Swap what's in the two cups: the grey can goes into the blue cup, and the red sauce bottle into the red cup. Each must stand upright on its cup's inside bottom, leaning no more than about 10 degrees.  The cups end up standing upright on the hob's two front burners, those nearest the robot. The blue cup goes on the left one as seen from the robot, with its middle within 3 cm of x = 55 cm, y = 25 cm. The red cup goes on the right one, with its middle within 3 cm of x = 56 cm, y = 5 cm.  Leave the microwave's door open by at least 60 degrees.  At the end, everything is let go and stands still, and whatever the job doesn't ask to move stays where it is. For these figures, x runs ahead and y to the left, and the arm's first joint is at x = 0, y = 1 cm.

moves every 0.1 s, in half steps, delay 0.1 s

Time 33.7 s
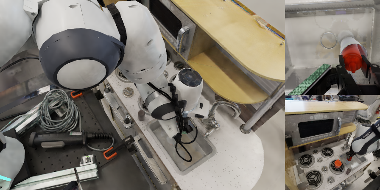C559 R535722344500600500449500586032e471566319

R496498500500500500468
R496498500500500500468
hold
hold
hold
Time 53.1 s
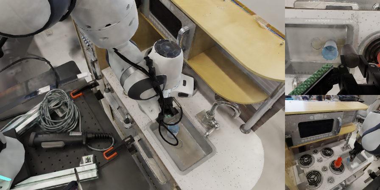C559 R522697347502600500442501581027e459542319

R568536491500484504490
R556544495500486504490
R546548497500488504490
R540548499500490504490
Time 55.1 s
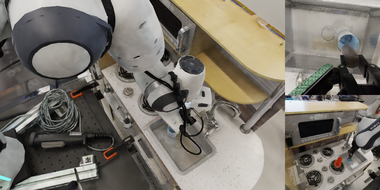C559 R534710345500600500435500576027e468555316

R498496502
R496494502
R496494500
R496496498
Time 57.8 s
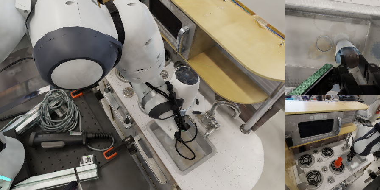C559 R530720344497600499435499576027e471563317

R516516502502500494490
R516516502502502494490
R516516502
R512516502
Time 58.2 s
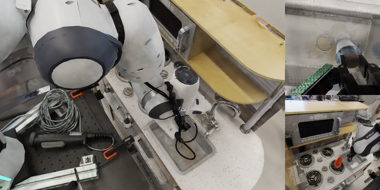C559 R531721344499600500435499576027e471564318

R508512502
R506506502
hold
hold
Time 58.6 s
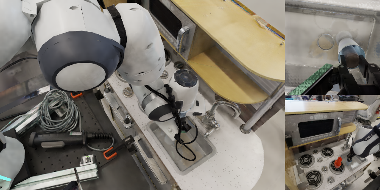C559 R532723345500600500435500576027e471566318

R500496500
R496496500
R496498500
R496498500
R496498498
R496498498
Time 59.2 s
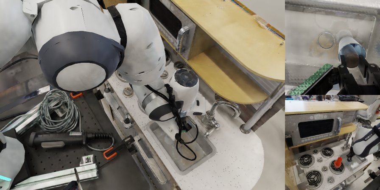C559 R533723345500600500435500576027e471566318

R496498498
R496498498
R496498500
R496498500500500502540
R496498500500500502540
R496498500500500502540
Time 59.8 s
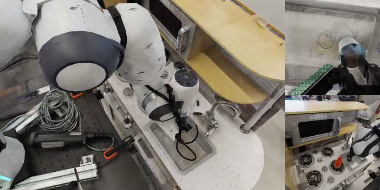C559 R533723345500600500435500576032e471566318

R496498500500500502532
R496498500500500502523
R496498500500500502513
R496496500
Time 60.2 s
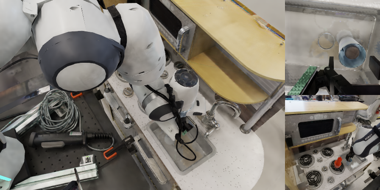C559 R532723345500600500435500576066e471566318

R498496500
R498496500
R500496500
hold
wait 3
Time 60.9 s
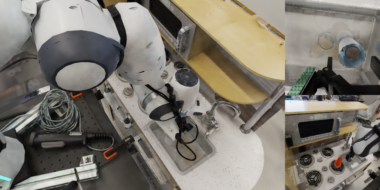C559 R532722344499600500435500576067e471566318

R494508500504498494500
R490514500508498490500
R490518498510498488500
R492518498508498490500
R502520500510498488500
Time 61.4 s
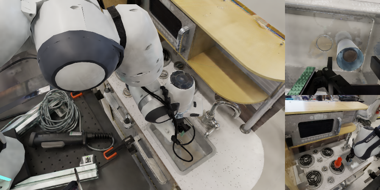C559 R530723344502600502436500577067e471565318

R510522504510498486500
R514526506512498486500
R514530506512496486500
R512526506510496490500
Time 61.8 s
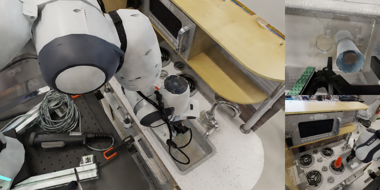C559 R530725344507600506436500577067e472566317

R510522504506496492500
R510516506504496494500
R512512506504496494500
R512512506504496494500
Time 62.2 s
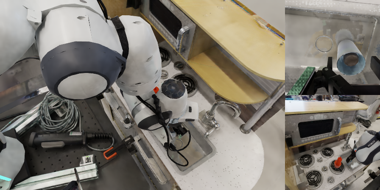C559 R530726344508599507436500577067e472568316

R512512506504496494500
R508514504504496496500
R506512502
R508510502
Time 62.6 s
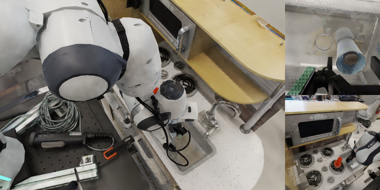C559 R531727345510599509435500576067e473569315

R508504502
R508500502
R504500502
hold
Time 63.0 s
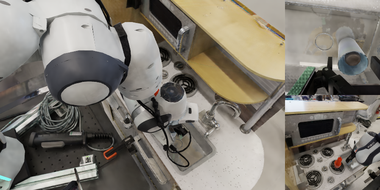C559 R532727345510599510435500576067e473570315

hold
hold
hold
R498498498498502500460
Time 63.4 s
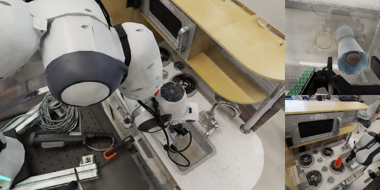C559 R532727345510599510434500575067e473570315

R498498500498502500460
R498498498498502500460
R498498498498502500460
R498498498498502500460
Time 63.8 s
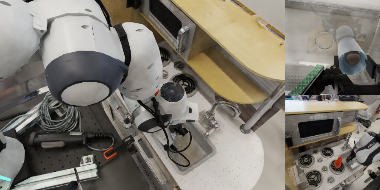C559 R532727345511599510434500575048e473570315

R498498498498502500460
R498498498498502500460
hold
hold
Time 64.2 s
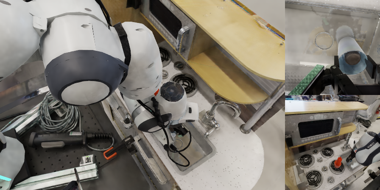C559 R532727345511599509435500576048e473570315

hold
hold
R494484496
R490470496
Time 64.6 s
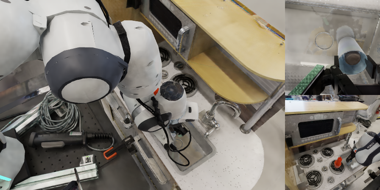C559 R532727345511599509435500576048e473569316

R490444496
R490422498
R492404498
R488396498
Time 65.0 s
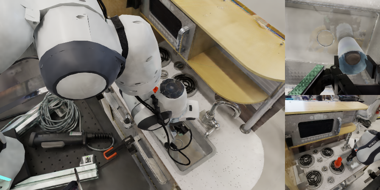C559 R533721345512599509435501576048e471564315

R468396501500496504490
R450396507500492504490
R426408517502482504490
R410420522502474504490
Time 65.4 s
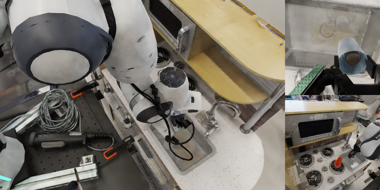C559 R530708346512599509434501575048e467553314

R399428526500468504490
R424446517500472502490
R428452523500470500490
R427454529502468500490
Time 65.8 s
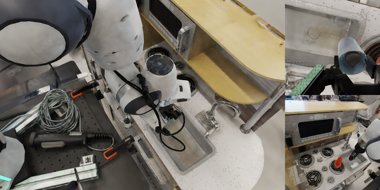C559 R519702349509599509427500568048e462544314

R419452538502464498490
R437460533502470498490
R437460539502468498490
R435460545502466498490
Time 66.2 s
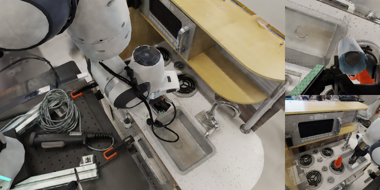C559 R509697354507599510419499558048e458539315

R429460553504462496490
R445466541504470496490
R451468551504468496490
R457470561502466496490
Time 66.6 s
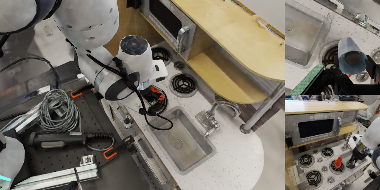C559 R500694360505599511412499547048e454536317

R455472577502462496490
R467476561502470498490
R467480563502470498490
R469484565500468498490
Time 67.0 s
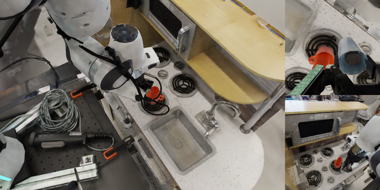C559 R493692370504599513406499535048e452534321

R467486575500464498490
R475488566500468500490
R481492576500468500490
R488496582500466498490
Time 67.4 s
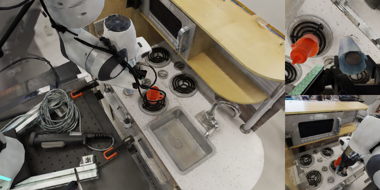C559 R487691379502599513403499523048e450534324

R490502594500462498490
R495506578502468500490
R498516584502468500490
R504524588502466500490
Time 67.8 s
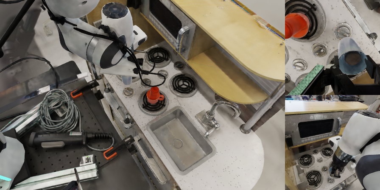C559 R484690390501599513400500510048e449535328

R506528600502464500490
R506524584502470500490
R512528588502472500490
R518534590502470500490
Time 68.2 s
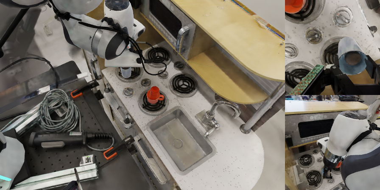C559 R482693402499599513400500495048e451541333

R520536594502470500490
R520532580502476500490
R521536570504482500490
R521538558504488500490
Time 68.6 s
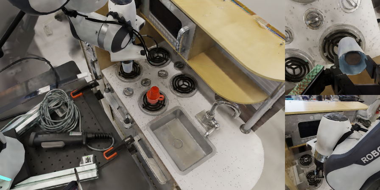C559 R483697411498599512401500486048e453547337

R521538550504490500490
R519536544502492500490
R517528538502492500490
R516524526502492500490
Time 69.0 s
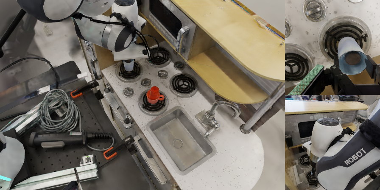C559 R484701416498599513401499485048e454552339

R514520518502492500490
R512520510502494498490
R510520506502494498490
R510520506502494498490
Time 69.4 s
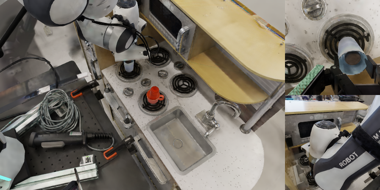C559 R484704416497599512401499485048e455555341

R510516510504494498490
R512512514504494498490
R514508516506494498490
R514506516506494498490
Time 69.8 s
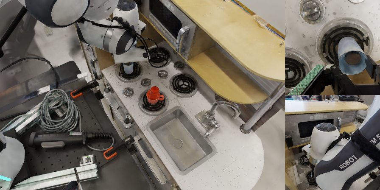C559 R484706416497599511401498484048e455556341

R514506516506494498490
R514506516506494498490
R514506516506494498490
R512506514504494498490
R506506508
R502504504
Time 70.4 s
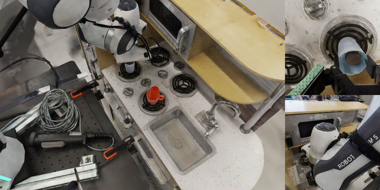C559 R485706417498599513402500482048e455557341

R500504500
R498504500
R498504498
R496504498
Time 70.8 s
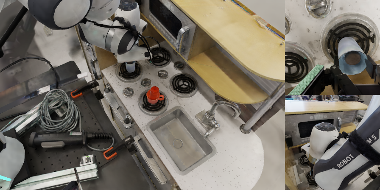C559 R486706418498599513402500481048e456557341

R496504498
R496504498
R496504498
R496504498
R496504498
R496504498
R496504498
R496504498
R496504498500500500518
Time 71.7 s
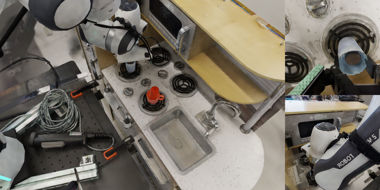C559 R486706418498599514402500481048e456557341

R496504498500500500518
R496504498500500500518
R498500500500500500512
R504492502
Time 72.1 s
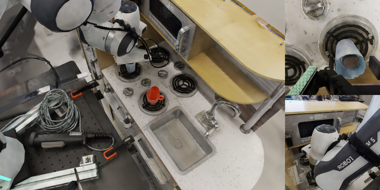C559 R484709417496599513402499481066e456558341

R508484504
R506484502
R502486500
R498490498
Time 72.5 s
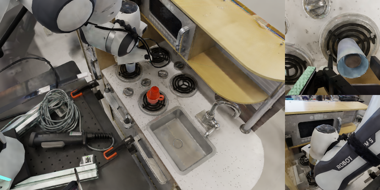C559 R486708418497599514402500482066e456559341

R496492496
R496494494
R494496494
R488484484
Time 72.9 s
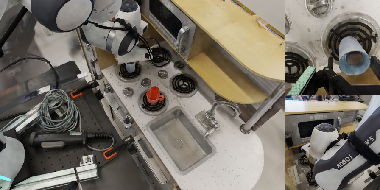C559 R486707418498599514402500482066e456557341

R484470476
R495448466500508500500
R505432458502516500500
R519424444506532498500
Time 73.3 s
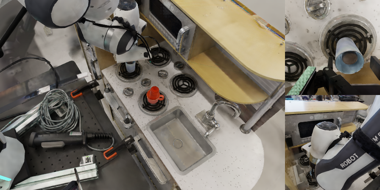C559 R485704416498599514402501481066e455554340

R527422435510544498500
R529422429512554498500
R531426425512558498500
R533424425512558498500
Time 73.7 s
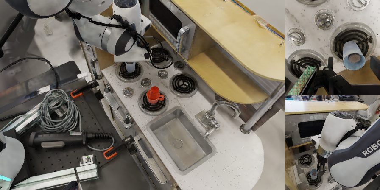C559 R491692407503598518400503502066e452543333

R535422429512558498500
R537418433512560496484
R541416435512560496484
R543412439512560496487
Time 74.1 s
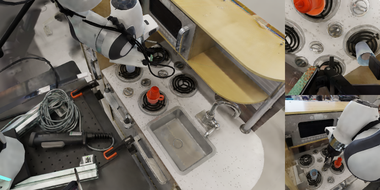C559 R498681397511597521404504528053e447534327

R545410443512560496500
R551406449514558496500
R555406451514558496500
R559406455514558496500
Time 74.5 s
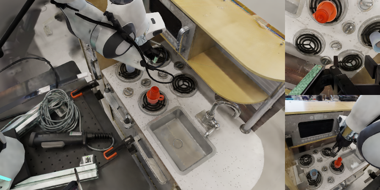C559 R505670390518596522413504550050e441526323

R561406457514558496500
R565410461512558496500
R565412467512556498500
R560428485510546500500
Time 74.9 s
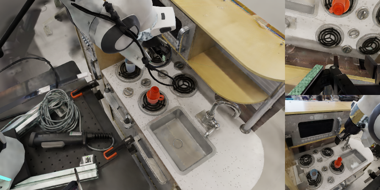C559 R517655382528593522432503573050e434520319

R560442501508536502500
R556462517506524502500
R550480525504516504500
R541492527504512504500
